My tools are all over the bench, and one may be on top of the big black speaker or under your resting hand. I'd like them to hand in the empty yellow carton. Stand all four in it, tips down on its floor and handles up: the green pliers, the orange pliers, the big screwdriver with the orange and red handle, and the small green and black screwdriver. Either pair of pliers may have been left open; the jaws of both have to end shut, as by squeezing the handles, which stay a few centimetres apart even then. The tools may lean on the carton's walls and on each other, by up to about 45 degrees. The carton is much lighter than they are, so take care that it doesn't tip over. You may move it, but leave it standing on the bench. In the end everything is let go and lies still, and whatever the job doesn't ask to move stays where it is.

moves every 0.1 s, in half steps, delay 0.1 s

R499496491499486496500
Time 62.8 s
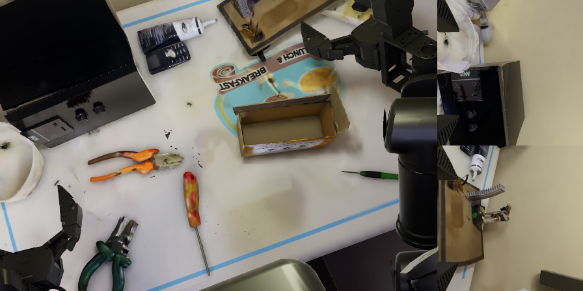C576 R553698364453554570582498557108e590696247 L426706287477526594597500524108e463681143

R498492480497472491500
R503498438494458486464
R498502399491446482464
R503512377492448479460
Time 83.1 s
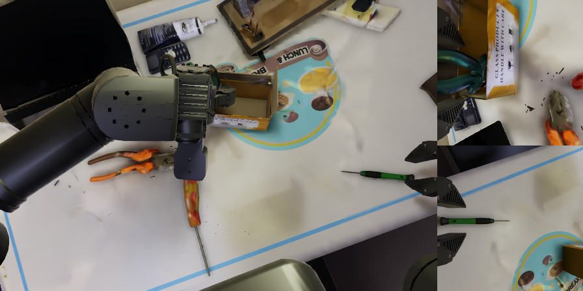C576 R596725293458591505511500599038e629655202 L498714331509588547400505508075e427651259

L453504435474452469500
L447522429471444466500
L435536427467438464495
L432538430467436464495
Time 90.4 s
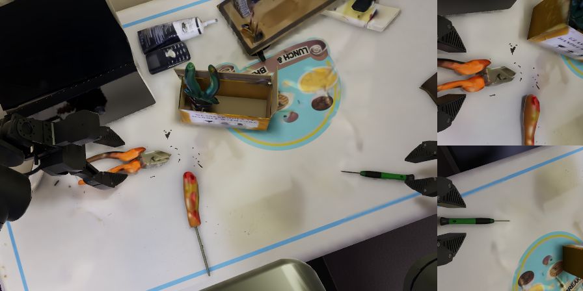C576 R596725293458591505511500599038e629655202 L458742302550587506513499401058e407675218

L499500497500500500487
L499500497500500500460
L499500497500500500460
L499502497500500500460
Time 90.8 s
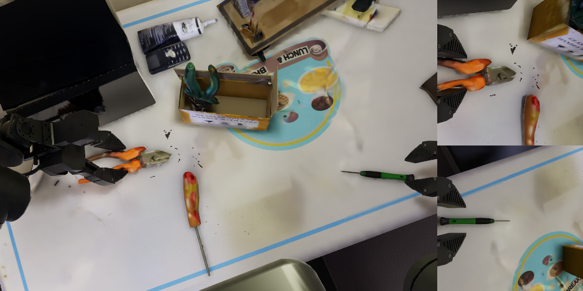C576 R596725293458591505511500599038e629655202 L458742302550587506513499401045e407675218

L501502498500500500460
L500502500500500500460
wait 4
L500492500
L500484500
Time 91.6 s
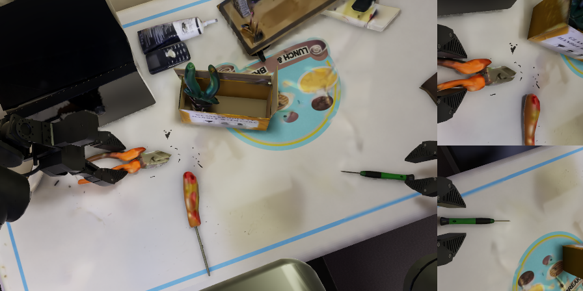C576 R596725293458591505511500599038e629655202 L458742302550587506513499401045e407675218

L503466497
L506450500
L508450502
L508458500
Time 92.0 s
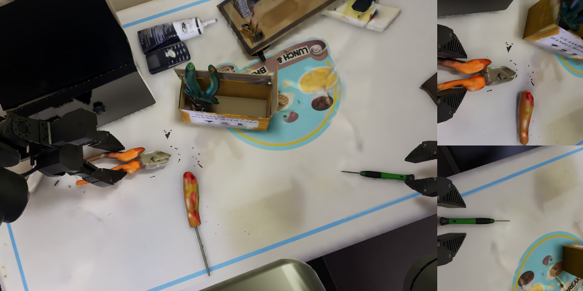C576 R596725293458591505511500599038e629655202 L459737301550587505513499401045e406674217

L506474500
L503486503
L499492502
L499492502
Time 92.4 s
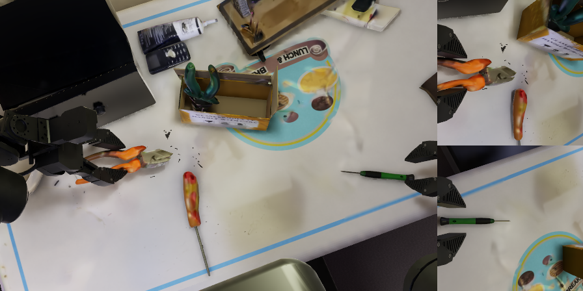C576 R596725293458591505511500599038e629655202 L460733301550587506513499401045e405673217

L499492502
L501494503
hold
hold
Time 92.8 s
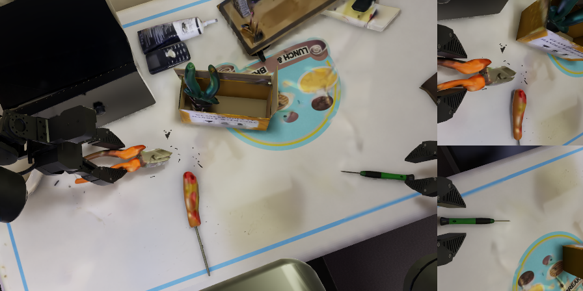C576 R596725293458591505511500599038e629655202 L460732301550587506513499401045e405672217

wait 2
L508484502506508506490
L515470505513516511490
L532462510526532519490
L544464512533544527490
L572458518538552531490
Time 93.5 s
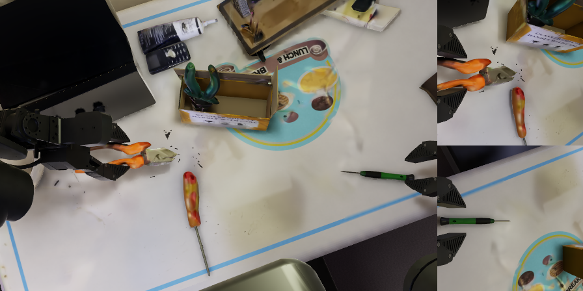C576 R596725293458591505511500599038e629655202 L463726303541591511496513401045e404670220

L587454523542556532490
L603450526540558532490
L606450529540556532490
L608444536540556532490
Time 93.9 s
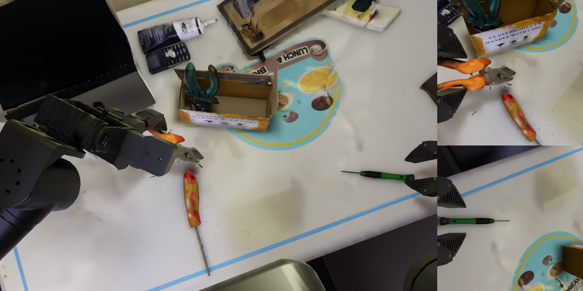C576 R596725293458591505511500599038e629655202 L481717309525593525453535419045e409667232

L604444537536556532490
L599438544536556532490
L592436548537556535490
L582432551538558539490
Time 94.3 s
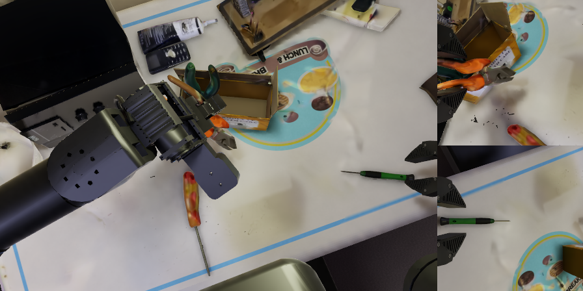C576 R596725293458591505511500599038e629655202 L502704317518589542418537457045e420660249

L574432553539558542490
L553444550538552539490
L539458544534548538490
L521478532528538532490
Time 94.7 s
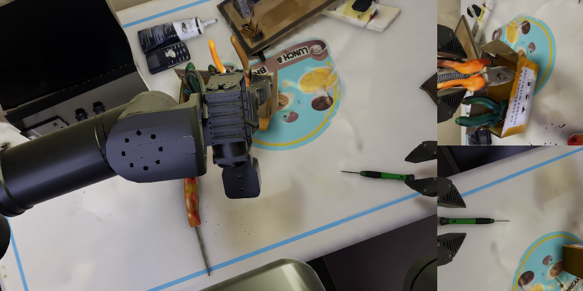C576 R596725293458591505511500599038e629655202 L516692326514580559401516503045e431646262

L514488523522528524490
L504502514514518517490
L503504509509512511490
L500504506505506506490
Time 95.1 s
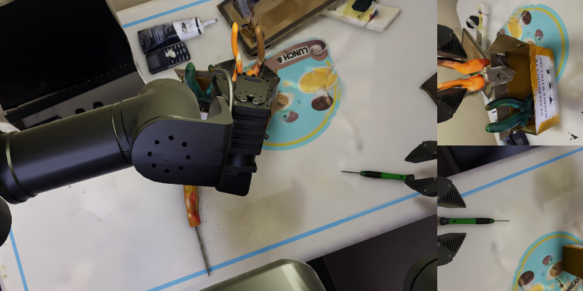C576 R596725293458591505511500599038e629655202 L519689330514573567403499522045e434639265

L501502503
hold
hold
hold
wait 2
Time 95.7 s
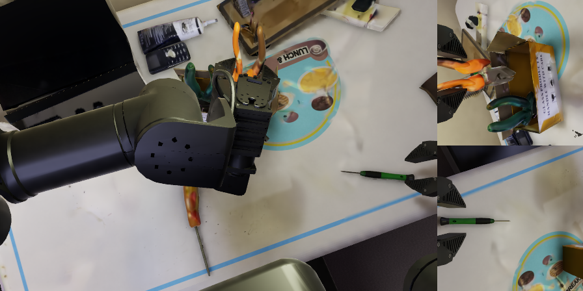C576 R596725293458591505511500599038e629655202 L519690331514573567403497524045e434639266

hold
L500518500
L498536499
L497564497
L494582498500496500490
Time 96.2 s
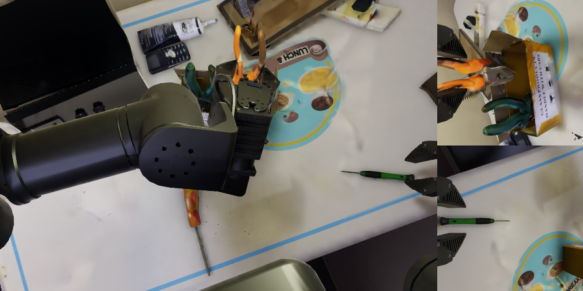C576 R596725293458591505511500599038e629655202 L520694331515572568403497525045e434641265

L493588496
L496586492
L497568497
L497558497
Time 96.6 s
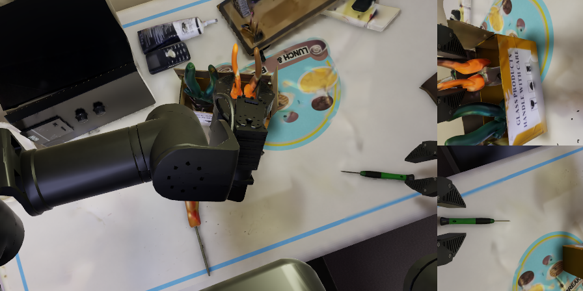C576 R596725293458591505511500599038e629655202 L519710331514572568403496523045e435649263

L498540499
L499530496
L501518498
L501514498e502518494
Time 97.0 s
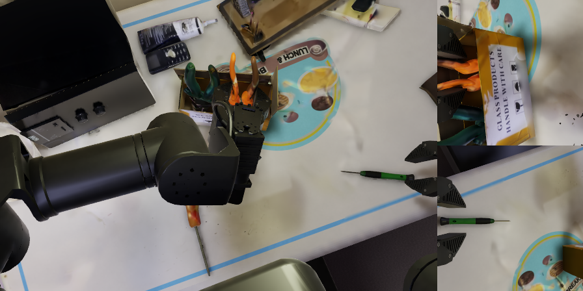C576 R596725293458591505511500599038e629655202 L518718331513572568403496523045e436653262

L501506498498500499514e502516494
L501504498498500499506
hold
L499504497
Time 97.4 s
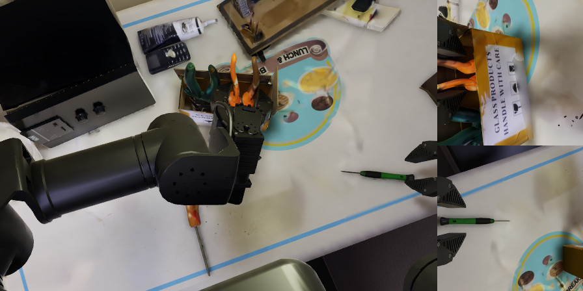C576 R596725293458591505511500599038e629655202 L519718331514572568403496523051e436655261

L499504497
L499504497
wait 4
L494492486
L490484472
L478468451496510505500
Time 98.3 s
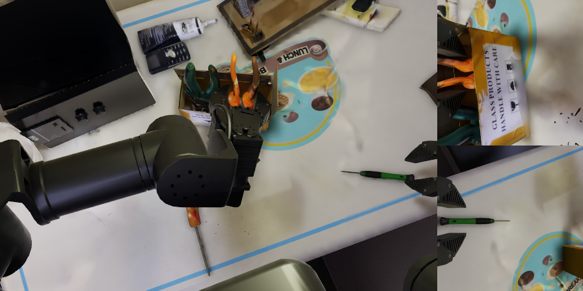C576 R596725293458591505511500599038e629655202 L518718329513572568403496523050e434654261

L464456434494520511500
R499510502 L439444435495526517509
R501520503 L423444432491530520509
R501532503 L409444438493530521526
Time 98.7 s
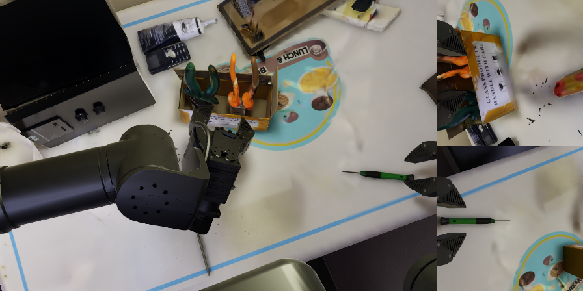C576 R597726293458591504511500599038e629656202 L508711315515578560408489538054e423647258

R501540503500502500500 L404448438493530521522e427442458
R499542502 L395454440491530520534e430448451
R497540501 L394458444491530520524
R497536501 L399466447491528520525
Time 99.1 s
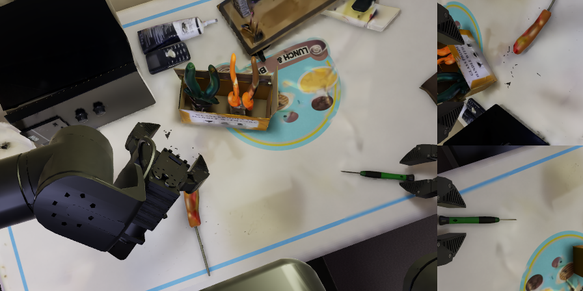C576 R597734293459591505512500599038e629657203 L486702301515585550422479559087e408635249

R498532499 L407472450492528518516
R499524502 L423480457495524517509
R499518502 L439486466498518514500
R499512502 L462492475498512508500
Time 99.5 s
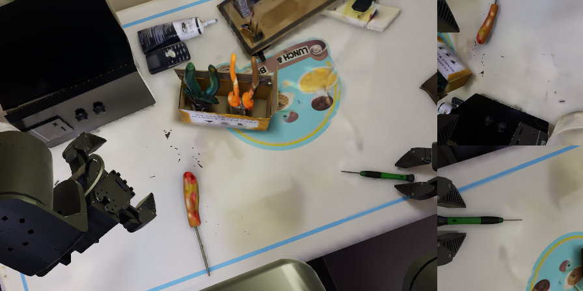C576 R597740293458591505512500599038e629658204 L468698290512590542437474574107e399628239

R500508500 L476494484499506504500
R499504502502500501462 L489496494
R499502502502500501462
R499500502500500500472
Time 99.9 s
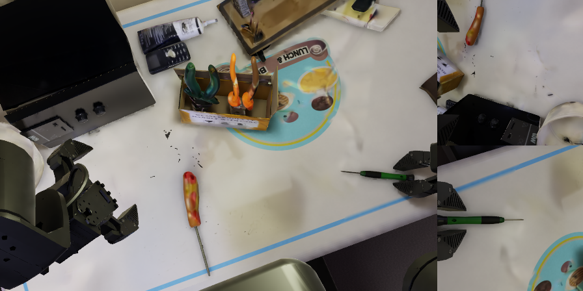C576 R597741293458591505511500599021e629659204 L464698287511591540441473576108e397627235

R499500502500500500487
R500500500500500500487
R500502500500500500487
R500488500
R500476500
R500462500
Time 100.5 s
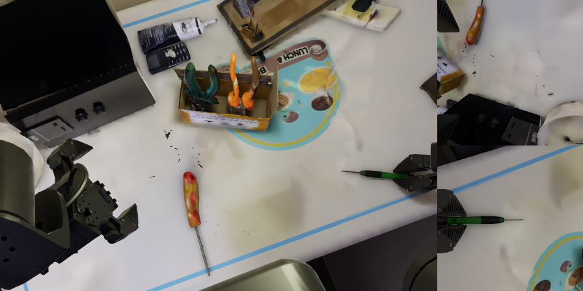C576 R597740293458591505511500599013e629659204 L464697287511591540441473576108e397627235

R500456500
R500462500 Le500482500
R500472500 Le501478498
R501486498
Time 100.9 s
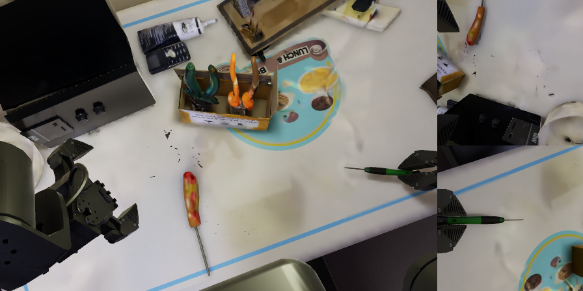C576 R597733294458591505511500599013e629657203 L464697287512591541441473576108e397626235

R503494499
R501498498
hold
hold
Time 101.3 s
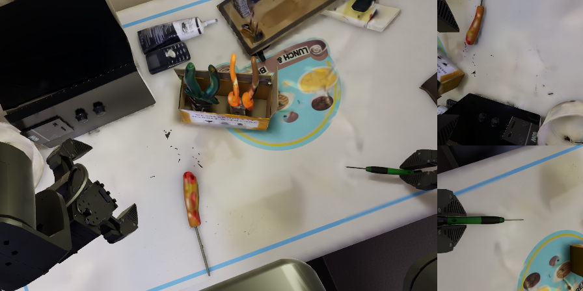C576 R597731294458591505511500599013e629657203 L464697287511591541441473576108e397625235

hold
hold
hold
hold
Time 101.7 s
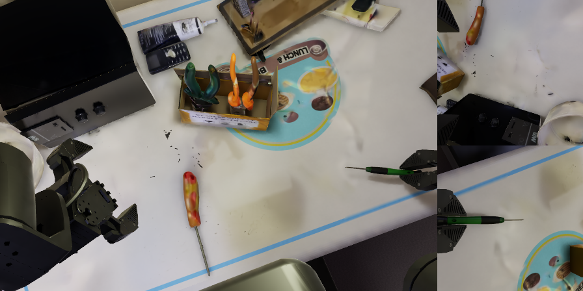C576 R597731293458591505511500599013e629656202 L464697287511591541441473576108e397624235

R492482504506496500490
R486464506515492498490
R462452513535478494490
R445452521551468491490
R419450523555460492490
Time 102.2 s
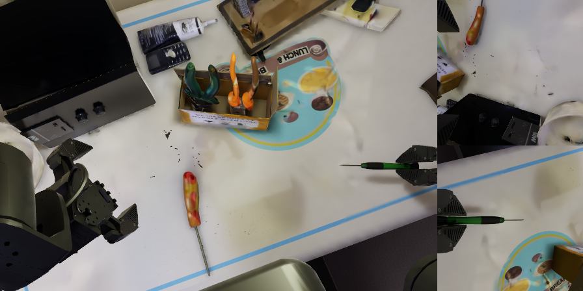C576 R591724296460590518500481598013e626655198 L464697287511591541441473576108e397624235

R402450526555456492490
R388452530549452492490e510496509
R383454530543454490490e523504533
R381454532540454487490
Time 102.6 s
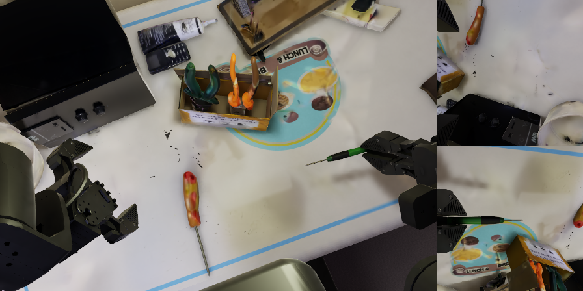C576 R571714303457582538468447579013e625655196 L464697287511591541441473576108e397624235

R378450533538454487490
R378446535537452482490
R376446534536454480490
R380444534537456476490
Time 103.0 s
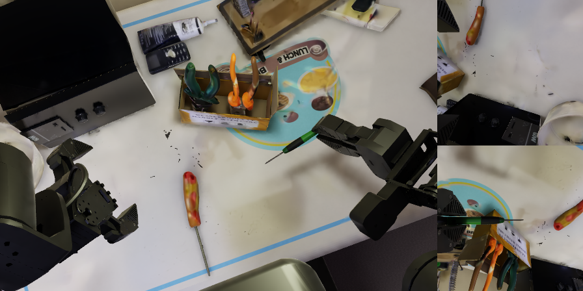C576 R548704309454577544439437547013e631660213 L464697287511591541441473576108e397624235

R383444532538456472490
R399450529534460471490e501510676
R415456524531466474490e485498661
R431460525530474478490
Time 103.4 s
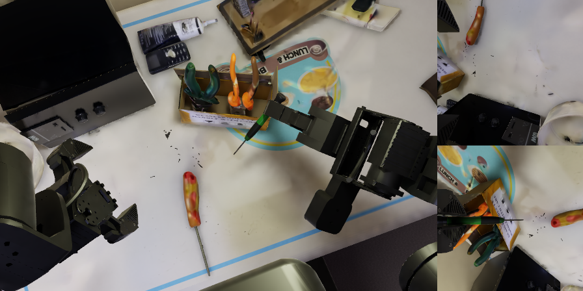C576 R528695315457575550418445512013e634663246 L464697287511591541441473576108e397624235

R445468522528478477490
R449472522528478477490
R450472524531476474490
R452472527538474472490
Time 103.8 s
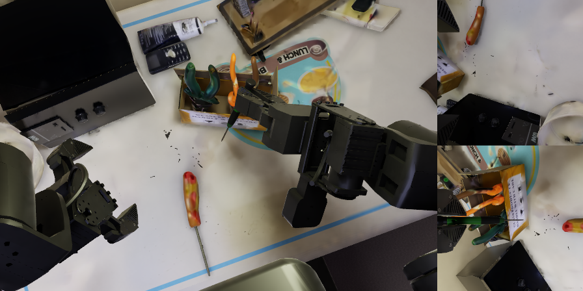C576 R517690319462572558409461488013e627663268 L464697287511591541441473576108e397624235

R451470531545474470490
R467480525539478475490
R477486520533480481490
R491496516523488486490
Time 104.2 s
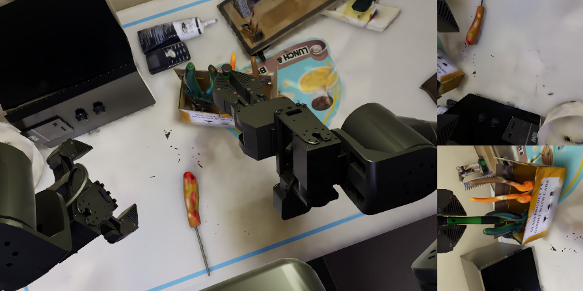C576 R510686325464561571407486465013e617667278 L464697287511591541441473576108e397624235

R494500511514494490490
R496500505506496495490
Re503492505
hold
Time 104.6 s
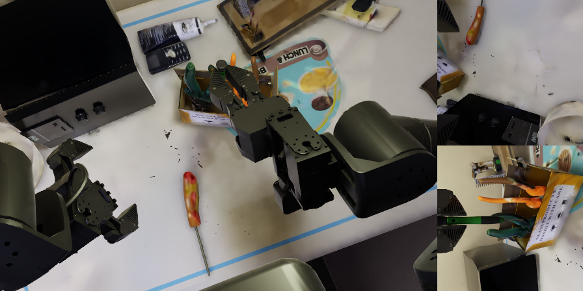C576 R509685326464556574409494460013e616666280 L464697287511591541441473576108e397624235

hold
hold
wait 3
R502518501499500497490
R502536501
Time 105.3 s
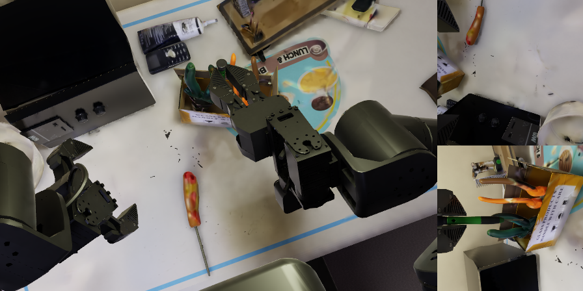C576 R509686327464556574409495459013e616666280 L464697287511591541441473576108e397624235

R503564499497500495490
R503584497495500494490
R502588494495500496490
R502584492
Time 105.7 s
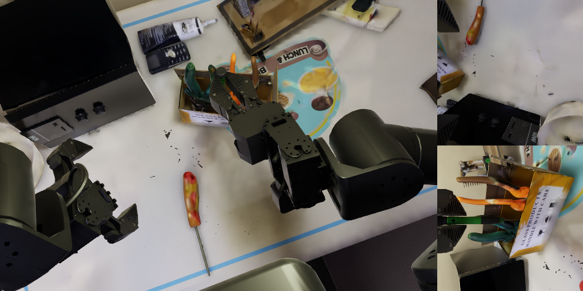C576 R509698327465557574409497459013e617668277 L464697287511591541441473576108e397624235

R502572492
R502562492
R501542496
R501532496
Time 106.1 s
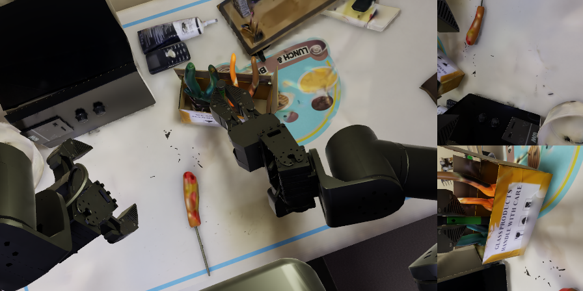C576 R509710327465558573409497459013e618671272 L464697287511591541441473576108e397624235

R501520498
R501514496
R501506498498500499514
R499504497498500499514
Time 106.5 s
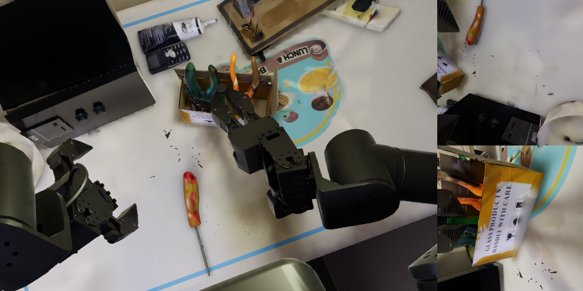C576 R509714327465559573409497459014e618672271 L464697287511591541441473576108e397624235

R500502500500500500511
R500500500500500500505
hold
hold
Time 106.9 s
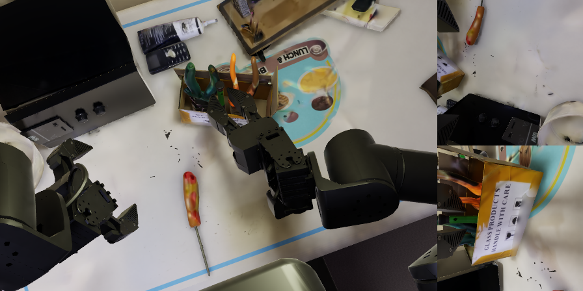C576 R509714327465559573409496459025e618672271 L464697287511591541441473576108e397624235

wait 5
R504494487499500497500
R507486473497498497500
R496484465490482491500
R490488465483470482500
R485482481481464479500
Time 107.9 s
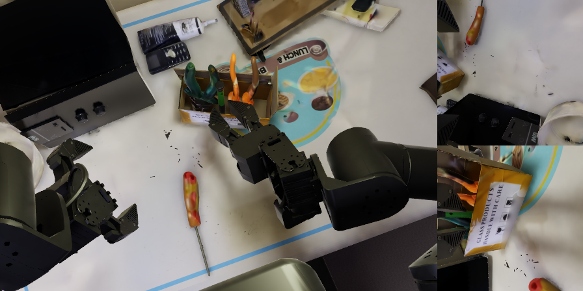C576 R509714319463567564413499452026e618669274 L464697287511591541441473576108e397624235

R481484486479462479500
R474486488476460482500
R467490483474458483500
R462492480469460484505
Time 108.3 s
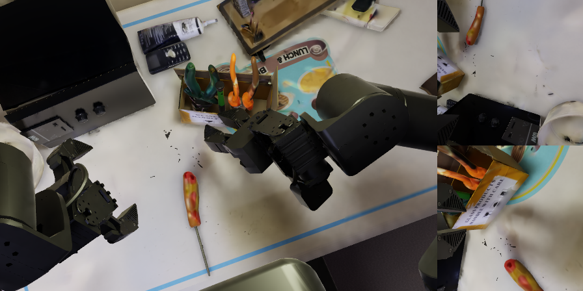C576 R506713312460583538431499428026e610664287 L464697287511591541441473576108e397624235

R457494476467460485505
R453498470462464488511
R450500465455470490509
R456498459450490486518
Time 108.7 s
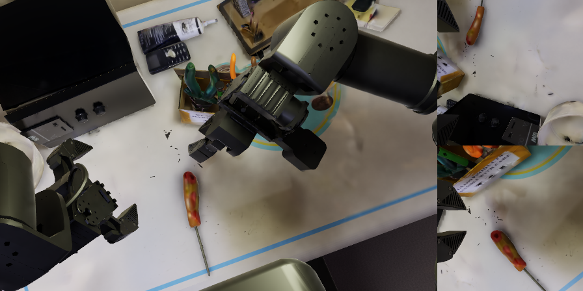C576 R498713304463593500453481414033e593660300 L464697287511591541441473576108e397624235

R461496456445508483514
R479502462452534472516
R493508468461554463510
R508520473472556456506
